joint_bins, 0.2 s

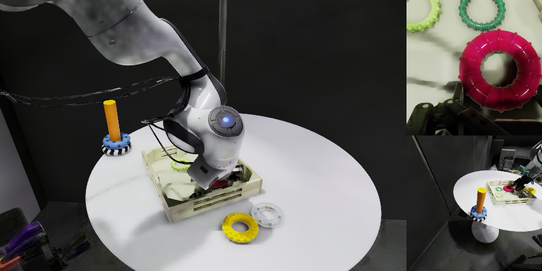R joints -1 43 -6 -108 74 149 61, 656 -34 10, 34 39 -85, 75 -66 0, 88. Camera 183 -484 522, 60 64 -47, 73 -68 0

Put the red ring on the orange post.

128 128 128 128 128 128 128 182
